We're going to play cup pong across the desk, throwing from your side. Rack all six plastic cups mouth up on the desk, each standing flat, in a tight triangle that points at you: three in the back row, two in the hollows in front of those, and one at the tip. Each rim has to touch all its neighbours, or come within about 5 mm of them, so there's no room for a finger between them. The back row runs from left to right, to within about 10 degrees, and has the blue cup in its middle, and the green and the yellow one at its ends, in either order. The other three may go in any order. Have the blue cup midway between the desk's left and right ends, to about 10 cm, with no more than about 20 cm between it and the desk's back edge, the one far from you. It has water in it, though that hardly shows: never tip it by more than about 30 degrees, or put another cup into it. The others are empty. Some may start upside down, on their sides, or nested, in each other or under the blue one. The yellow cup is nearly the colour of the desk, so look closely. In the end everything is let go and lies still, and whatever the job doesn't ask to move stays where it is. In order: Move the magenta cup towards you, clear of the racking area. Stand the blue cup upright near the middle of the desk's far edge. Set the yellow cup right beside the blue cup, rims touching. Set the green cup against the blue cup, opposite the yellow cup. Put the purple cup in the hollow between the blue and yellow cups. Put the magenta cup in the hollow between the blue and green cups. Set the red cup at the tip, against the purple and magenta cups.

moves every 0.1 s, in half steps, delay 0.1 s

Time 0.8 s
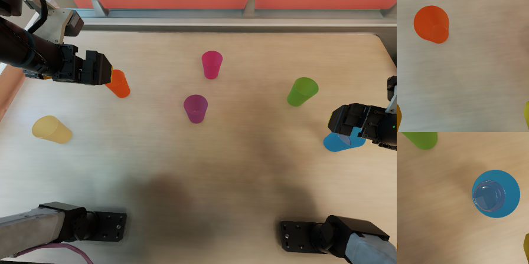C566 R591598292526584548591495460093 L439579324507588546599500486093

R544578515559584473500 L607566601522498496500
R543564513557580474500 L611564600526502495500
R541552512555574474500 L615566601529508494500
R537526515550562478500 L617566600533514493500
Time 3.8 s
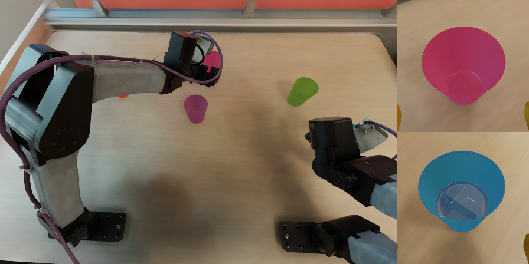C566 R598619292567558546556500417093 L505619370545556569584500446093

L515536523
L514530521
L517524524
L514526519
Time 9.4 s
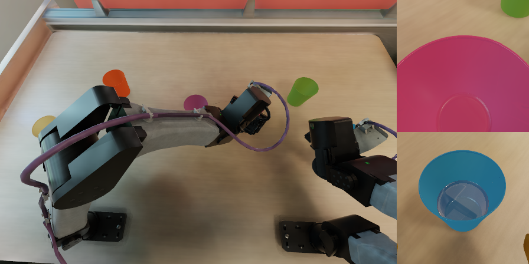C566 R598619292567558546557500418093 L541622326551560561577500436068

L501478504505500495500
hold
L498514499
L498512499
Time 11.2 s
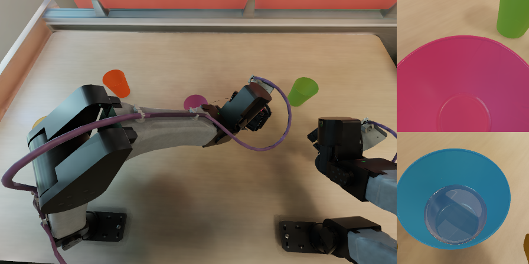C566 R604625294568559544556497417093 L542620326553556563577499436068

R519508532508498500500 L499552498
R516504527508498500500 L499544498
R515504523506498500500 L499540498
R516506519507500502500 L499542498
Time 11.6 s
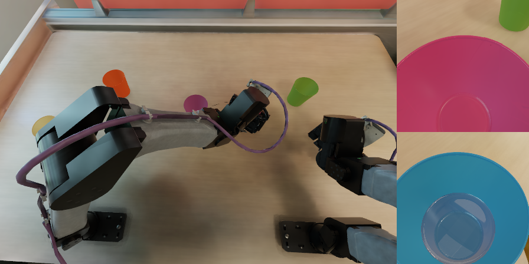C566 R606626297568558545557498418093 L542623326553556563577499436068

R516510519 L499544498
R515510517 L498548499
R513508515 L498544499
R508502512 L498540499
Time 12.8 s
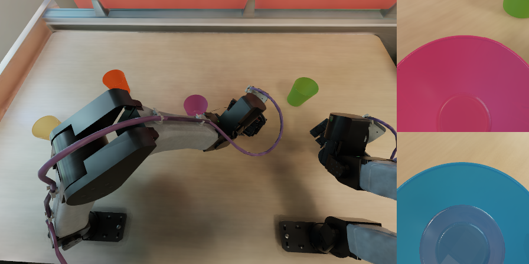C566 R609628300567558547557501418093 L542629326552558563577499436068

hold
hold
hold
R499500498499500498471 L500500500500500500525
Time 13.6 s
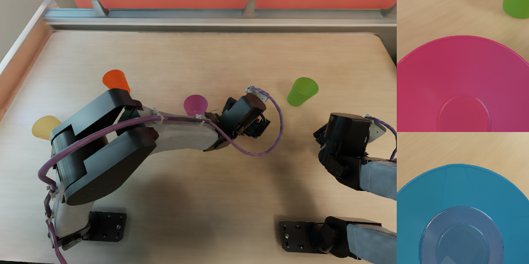C566 R609628300567557547557501418068 L542629326553557563577499436091

L491462490
R499480498498500499506 L481424483
R501460498 L468386474499496502500
R485426513498494501500 L433354467500486500500
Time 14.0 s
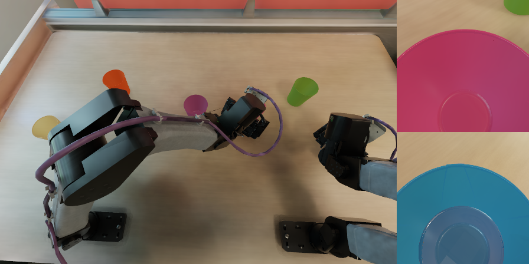C566 R609628299567558546557499418068 L540627325551560562577500436091

R470394533502488499500 L405338466503476495500
R443376564504478499500 L366370467501464498500
R421380576502470499500 L343408473498454501500
R408400580496466499500 L327448475497446503500
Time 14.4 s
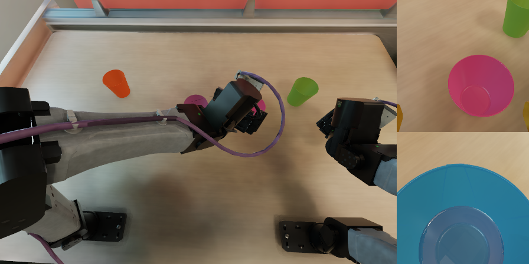C566 R601612308562557555565502424068 L526605319547556568583498444091

R404412581496464499500 L317466478497442503500
R398434589494460500500 L312480482499440502500
R392450597494458500500 L309486487500438500500
R386464604496454499500 L308494489502436499500
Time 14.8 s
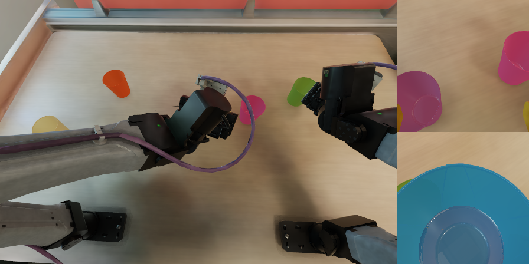C566 R586602323550558564579499439068 L502604315530558575593499464091

R379470610500452500500 L309502487502436499500
R376472615505452503500 L311508484502436501500
R372466623510450506500 L310510482502438501500
R368458630514448506500 L310510480502438501500
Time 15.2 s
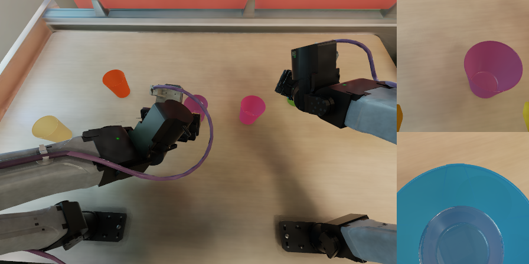C566 R569604338535562570591494459068 L476608312509559580599499490091

R365452633517448508500 L309512476504438501500
R361450634517446508500 L310512474505440503500
R358450633515446508500 L313516469503440503500
R357456629515446508500 L315516469502442506500
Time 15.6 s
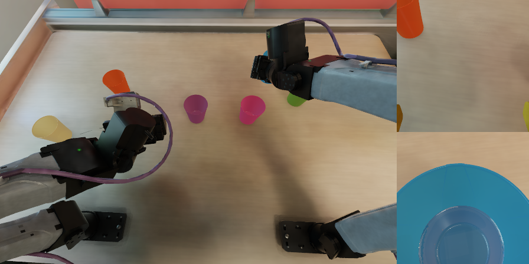C566 R551605357517563576598495482068 L449611310488558580598497517091

R356462625515444508500 L318518466502444506500
R359482618513444509500 L319522463500446506500
R359498614510446507500 L325522461500448506500
R364520606510448507500 L336524463498454507500
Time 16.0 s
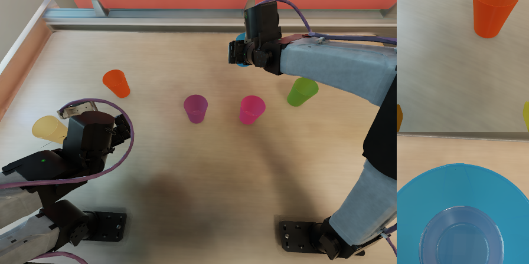C566 R533607376497562579600497506068 L420615306463558573588497548091

R368534599508448508500 L346522468499458504500
R382540583506452507500 L369514476501466504500
R393534571506456507500 L390508485503474503500
R413516551506464507500 L424500496505486503500
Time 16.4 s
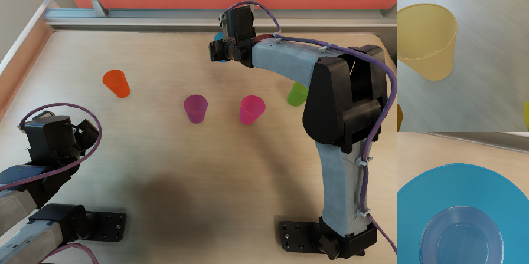C566 R518620391482561577597497525068 L395619300444559559572499569091

R425498537506470507500 L444498501505490503500
R445480517506478507500 L472498504
R457470508506484507500 L488494503
R467466501506488507500 L496492501
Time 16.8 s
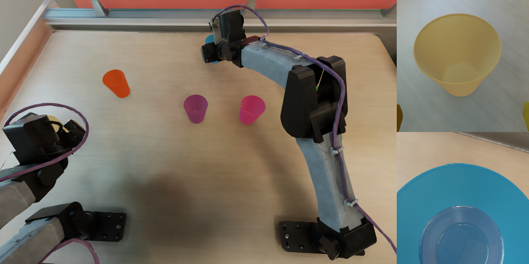C566 R513624395475562575594497534068 L388621300442559556569500572091

R468466505507490509500 L496492499
R471464506508492508500 L495492497
R471464506508492508500 L495494495
R474468505508494508500 L496494495
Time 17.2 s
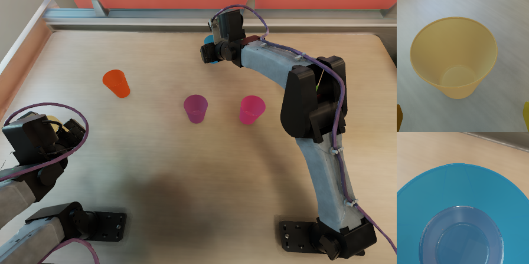C566 R511623395473561574593498535068 L388620301442558557570500572091

R480476503506496507500 L496494495
R488484503504498505500 L497496497
R498486507
R502488508
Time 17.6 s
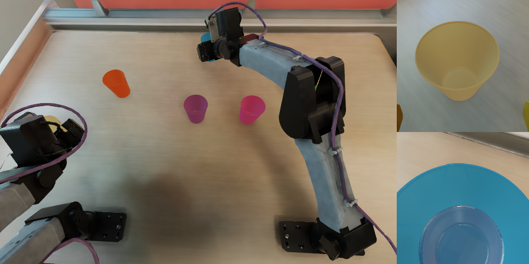C566 R508620395470559574592499538068 L388620300441557557569499572091

R504496505
R503498503
R503498503
R503498503
R505498503
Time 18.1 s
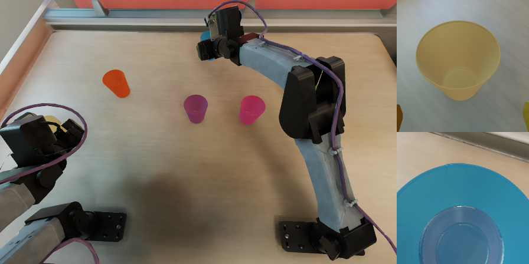C566 R508620395469559575592499538068 L388620300441557557569499572091

R505500503
R504502501
hold
hold
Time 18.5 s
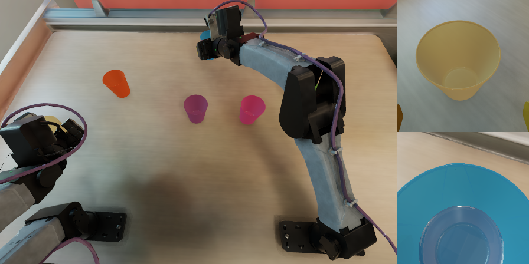C566 R508619395469558575592500538068 L388620300441557557569499572091

hold
R502504499
R502514499 L485514513
R502524499 L472526525
R502526499 L474522526
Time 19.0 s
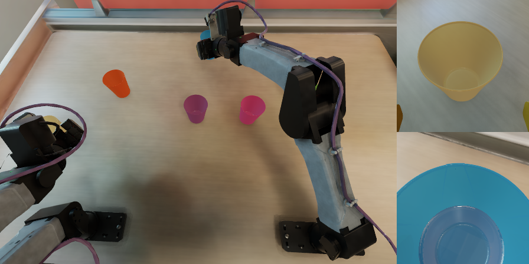C566 R508619396469558576593500538068 L385621300440558555568500574091

R501536498 L479518535506506500500
R503546495 L479498543513506503500
R503552495 L474496549516506504500
R502552493495500497500 L477498546513506503500
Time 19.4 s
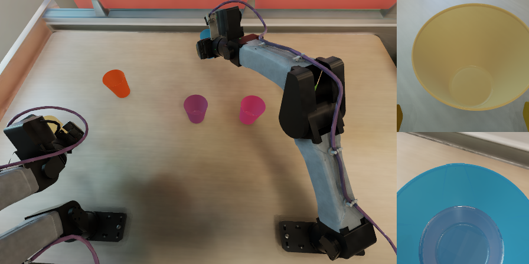C566 R508620396469556577593500538068 L382629302441562552567503574091

R502548493495500497500 L479488545516506504500
R503542495 L483482542516504504500
R503536497 L485480542514504504500
R503536495 L485482542514504504500
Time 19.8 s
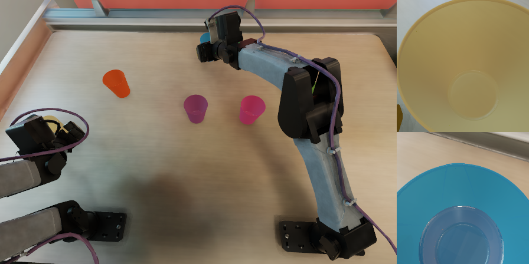C566 R508623396469556576593500538068 L380631304441561553568502573091

R503536495 L483484542513504503500
R502538493 L481482543513504503500
R504538493495500497500 L483476542514504504500
R504538493493500498500 L487472541514504504500
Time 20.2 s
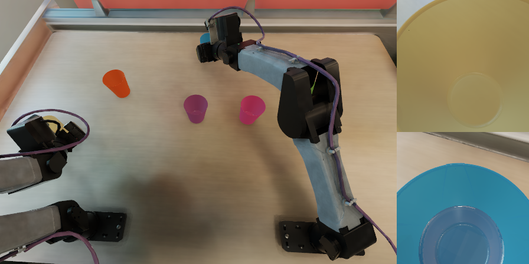C566 R508623396469556577593500538068 L378632305441561553568502573091

R504536493493500498500 L492474538514504504500
R502532493495500497500 L491474534511502503500
R502530493495500497500 L492478531511502503500
R502530493495500497500 L492478531511502503500
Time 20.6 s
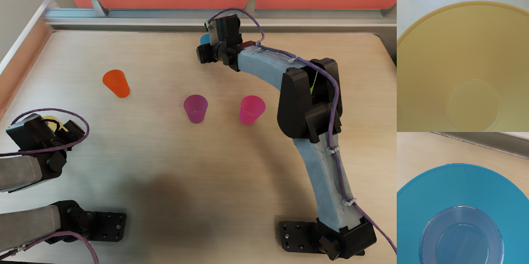C566 R508624396469556577593500538068 L378631306441560554569502573091

R505530495495500497500 L495482526509502502500
R503522495 L498488515506502500500
R501512498 L500494508
hold
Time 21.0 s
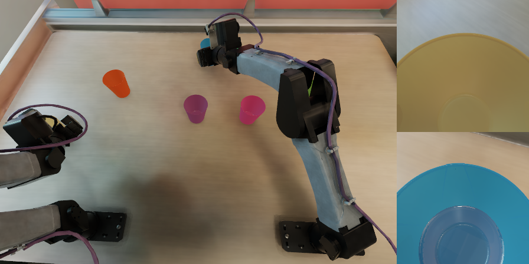C566 R508628395469558575593500538068 L377629309441557557569499572091

hold
hold
hold
R500498500499500498525 L500500500500500500473
R500498500499500498525 L500500500500500500473
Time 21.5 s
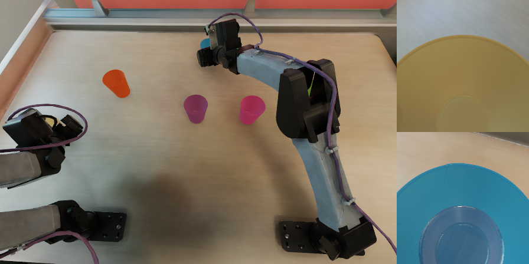C566 R508628395469558576593500538078 L377629309441557557569499572080

R502498499499500498515 L500500500500500500484
hold
R508488483
R514476467 L499498498
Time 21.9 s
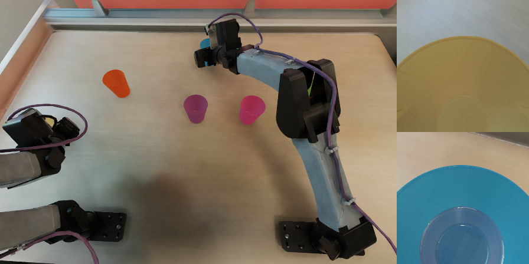C566 R508628395469558576593500538092 L377629309441557557569499572068

R532454437 L499478498500500500507
R543402422505502503500 L499458498
R565352420516508506500 L523428516500510500500
R582336423523514508500 L546412531498518501500
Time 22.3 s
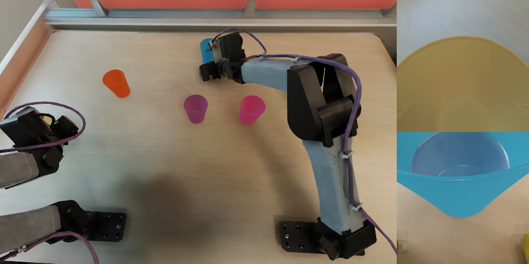C566 R515632380472566569592500538092 L377623311441555559570498572068

R608358426521522509500 L583422552491534498500
R630392429516528506500 L612442560485546498500
R637418426512532505500 L623460563481552497500
R638430422509532504500 L626462565483554499500
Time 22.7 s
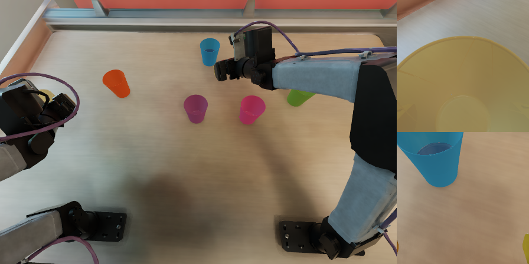C566 R532617366478562575596499529092 L391608324455553572583497555068

R635428419511532503500 L624452571485554500500
R633422419511532503500 L625452577488556501500
R635422417513532503500 L628462579486558502500
R634428415511530503500 L629468576487560504500
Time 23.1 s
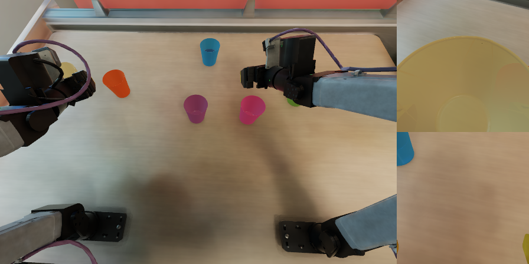C566 R554610353489561579599499514092 L410596339477553582596497529068

R634440409507530502500 L634486579487562504500
R632450407504528501500 L639500582488564503500
R623488404500526500500 L641528583488566503500
R616524401496522499500 L641548583491566505500
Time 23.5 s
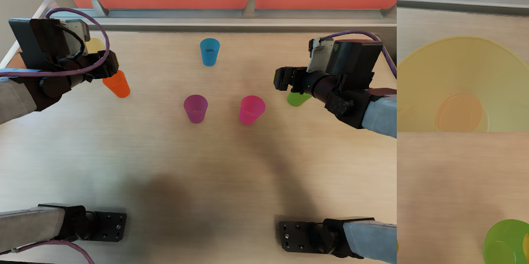C566 R577601340505555584600500495092 L430594355501555583600499500068

R569572427492512500500 L640558584495566504500
R530592458 L641552587501566502500
R499572490502494501500 L642542591506566500500
R491554505506492500500 L645534595510566497500
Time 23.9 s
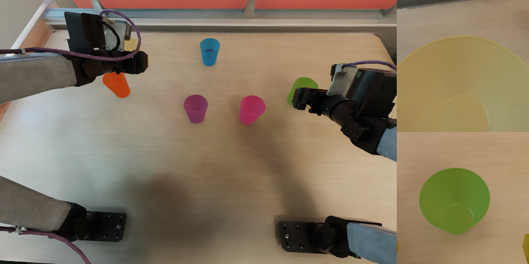C566 R587616330511561578599499487092 L449606369524561576595499470068

R490516509510494499500 L646534592510566497500
R492492508512494499500 L646542586506566498500
R495484505510494499500 L637544568504556499500
R496492499506496500500 L625548546498548501500
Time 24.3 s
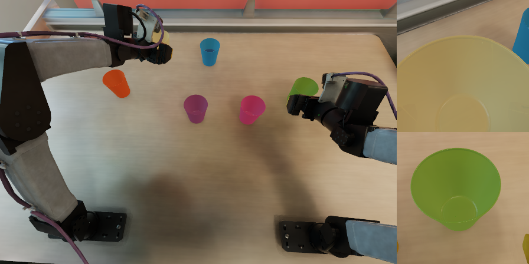C566 R587619331511558580599499488092 L469611388546555570583501444068

R493498496 L600548516492534502500
R492500494 L579544501490522503500
R494500493 L549536489488512503500
R495496497 L529528486488508501500
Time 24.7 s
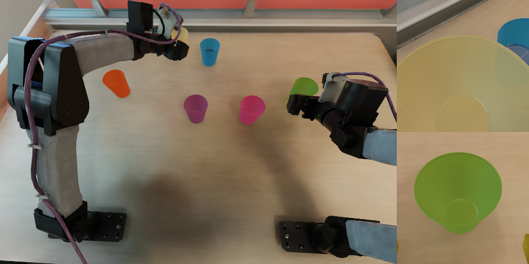C566 R586619331510558581599500489092 L482615393554554564576502435068

R498494499 L517526485490506501500
R498492501 L513526486490506501500
R500492500 L513526486490506501500
R500492500 L513528486490506501500
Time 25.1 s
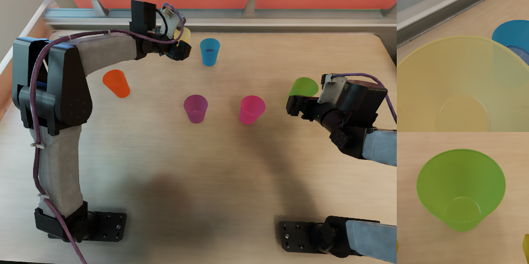C566 R586619331509558581599500489092 L483615392554555563575502434068

R502494499 L511524487492504502500
L509518489494504502500
L508508492
L505502496
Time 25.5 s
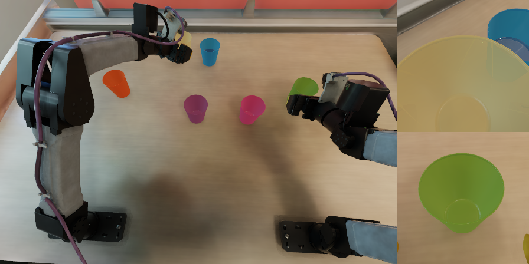C566 R586618331509557581599500490092 L484618391555558560574499433068

hold
hold
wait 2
R501514518 L507514509
R504526536 L513530517
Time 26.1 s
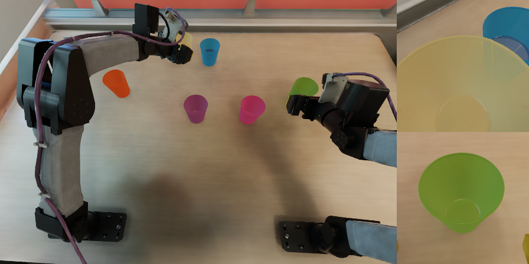C566 R586618331509557582599500490092 L484618391556558560574499432068

R504526536 L513528515
R505526546 L516530514
R506510552 L516518514
R505508557506500498500 L516508520506498498500
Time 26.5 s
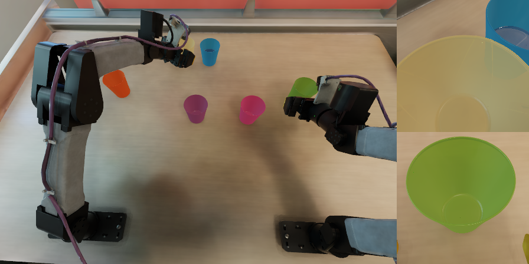C566 R586624334509559580599500490092 L486625392556559558573499431068

R506510550 L512508520506496498500
R505510542 L509506518506496498500
R506508536 L505504517506496498500
R503508532 L505498519506494498500
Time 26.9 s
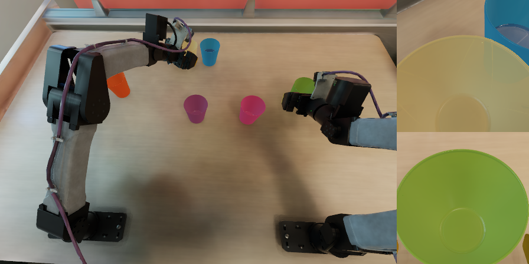C566 R587626339509559580599500490092 L488628393556560557572498431068

R505510532 L506494521508494498500
R505512534 L508494521508494498500
R505514534 L508498521506494498500
R504510528 L505498517506494498500
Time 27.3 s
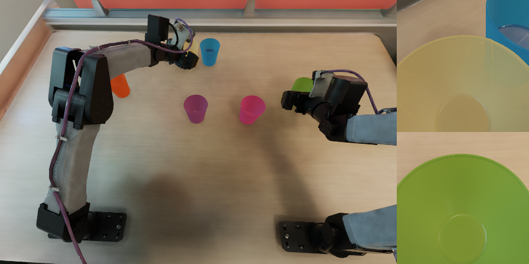C566 R587627341509559581599499490092 L490629395557559558572499430068

R502506522 L500496515504494499500
R503504518 L497496511504494499500
R503504518 L497496511504494499500
R503504518 L496496509502494499500
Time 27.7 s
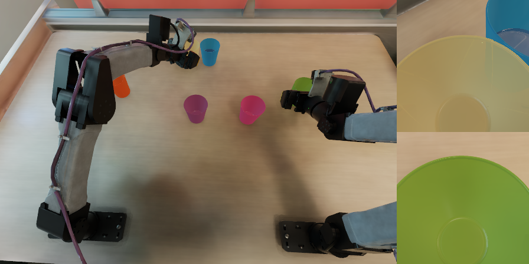C566 R587627342509558581599499490092 L490629395557558558572499430068

R503504518 L496496509502494499500
R502504514 L496496509502494499500
R502504508 L498496507502494499500
L498498507
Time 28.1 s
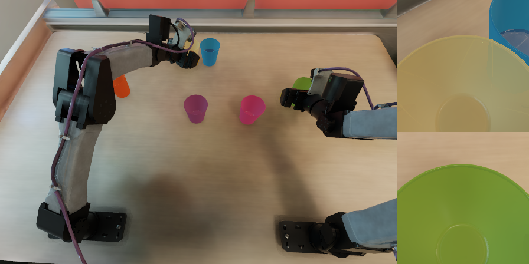C566 R587628344509558581599499490092 L490629396556558559573499432068

L499496504
L501496504
L502496501
hold
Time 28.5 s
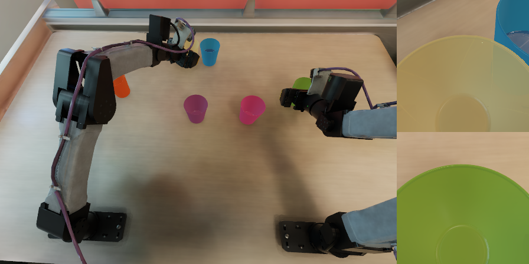C566 R587628344509558581599499490092 L490629396555558560574500433068

hold
hold
hold
hold
R499500498500500500473 L500500500500500500525
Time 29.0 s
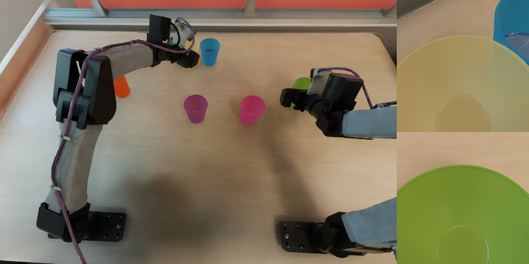C566 R587628344509558581599499490092 L490629396555558560574500433068

R500500500500500500473 L500500500500500500525
R500500500500500500485 L500500500500500500515
L499500498
R499500498 L491484490
